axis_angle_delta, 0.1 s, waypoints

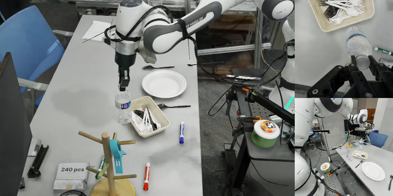R 726 192 268, 13 3 -99, -22 97 0, 30. Camera 579 1131 1071, 4 -74 -68, -100 -6 0

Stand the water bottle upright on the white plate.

position: -2.4 -4.5 0.0; rotation: 0.49 -0.86 -0.17 0.7; gripper: 0.0
